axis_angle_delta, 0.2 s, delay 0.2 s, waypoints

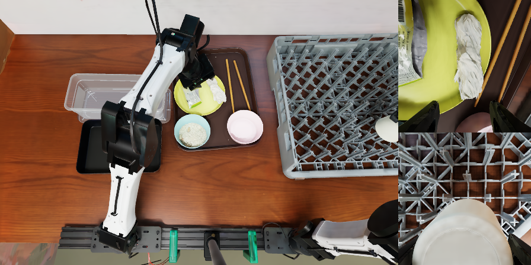R 303 -511 201, 34 -25 -91, -67 -74 -5, 64. L 481 21 114, 16 -37 -91, 38 -83 40, 41. Camera 64 36 792, 33 1 -94, 1 -100 0

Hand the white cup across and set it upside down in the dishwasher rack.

right position: 0.0 0.4 -5.9; rotation: 0.94 -0.25 0.25 0.4; gripper: 5.2
left position: 0.6 -2.5 -4.5; rotation: 0.10 0.29 0.95 3.4; gripper: 5.2
